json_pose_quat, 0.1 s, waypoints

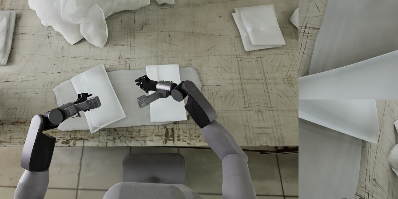R 540 74 101, 40 75 -52, 61 20 76, 12. L 452 304 107, 57 -28 -77, -82 -31 -49, 26. Camera 157 -1 974, 32 2 -95, 0 -100 -2
{"right": {"position": [0.540, 0.074, 0.101], "rotation": [0.008, 0.401, 0.775, 0.489], "gripper": 0.012}, "left": {"position": [0.452, 0.304, 0.107], "rotation": [0.072, -0.739, 0.583, -0.329], "gripper": 0.026}}

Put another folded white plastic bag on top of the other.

{"right": {"position": [0.539, 0.137, 0.101], "rotation": [0.035, 0.376, 0.783, 0.494], "gripper": 0.013}, "left": {"position": [0.437, 0.368, 0.107], "rotation": [0.065, -0.760, 0.563, -0.317], "gripper": 0.027}}
